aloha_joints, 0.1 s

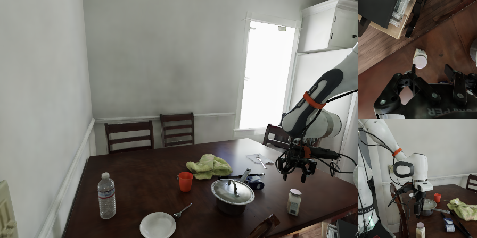R joints -35 -11 -22 -160 -5 148 11, 213 -302 164, -2 3 -100, 88 47 0, 70. Camera 179 566 581, 61 -77 -22, -78 -62 3
[-0.603, -0.197, -0.376, -2.791, -0.089, 2.576, 0.198, 0.79]

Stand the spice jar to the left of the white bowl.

[-0.617, -0.194, -0.398, -2.816, -0.110, 2.640, 0.147, 0.79]
